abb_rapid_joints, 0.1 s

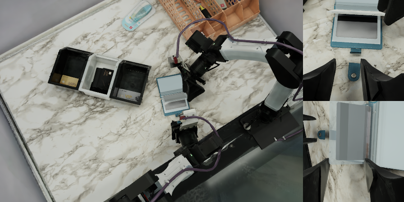R joints 21 102 54 -31 -56 -31, 231 -80 50, -17 83 -54, 76 -24 -60, 56. L joints -86 91 37 -1 -58 -50, 153 7 55, 87 -25 -43, -28 -96 -1, 39. Camera 49 195 1062, 22 -14 -97, -53 -85 0
T_ROB_R: MoveAbsJ [20.7,102.1,54.2,-31.0,-55.7,-31.4], vmax, fine, tool0;
T_ROB_R: g_MoveTo 56.4;
T_ROB_L: MoveAbsJ [-86.4,91.1,36.8,-0.7,-58.3,-49.8], vmax, fine, tool0;
T_ROB_L: g_MoveTo 38.9;

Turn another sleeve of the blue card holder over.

T_ROB_R: MoveAbsJ [20.7,102.1,54.2,-31.0,-55.6,-31.5], vmax, fine, tool0;
T_ROB_R: g_MoveTo 15.9;
T_ROB_L: MoveAbsJ [-83.8,92.4,35.8,5.5,-55.8,-45.1], vmax, fine, tool0;
T_ROB_L: g_MoveTo 38.2;
